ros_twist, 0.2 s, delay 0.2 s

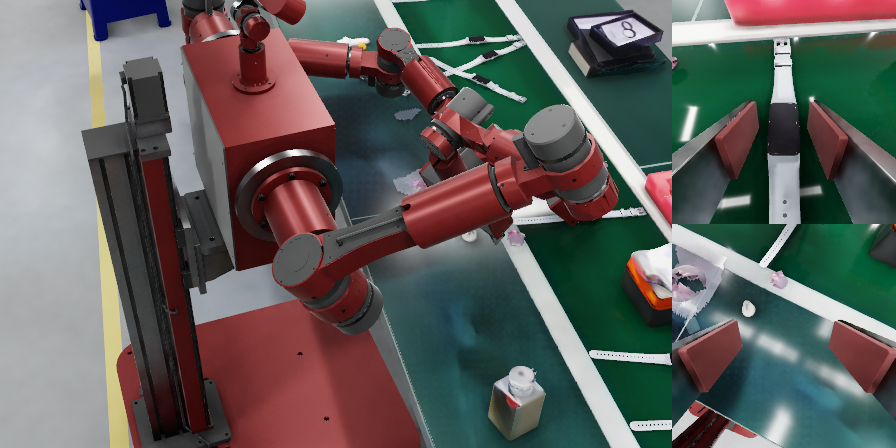R 379 -202 134, 45 17 -88, 35 -94 0, 73. L 666 -129 21, 70 -15 -70, -21 -98 0, 40. Base. Head 9 41. Camera -263 -1250 1260, 24 69 -68, 94 -33 0

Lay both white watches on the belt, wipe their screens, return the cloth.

right_twist: {linear: {x: 0.000, y: 0.000, z: 0.000}, angular: {x: 0.00, y: 0.00, z: 0.00}}
right_gripper: {position: 0.072}
left_twist: {linear: {x: -0.062, y: 0.072, z: 0.144}, angular: {x: 0.05, y: 0.02, z: -0.10}}
left_gripper: {position: 0.040}
cmd_vel: {linear: {x: 0.000, y: 0.000}, angular: {z: 0.00}}
head: {pan: 0.00, tilt: 0.00}
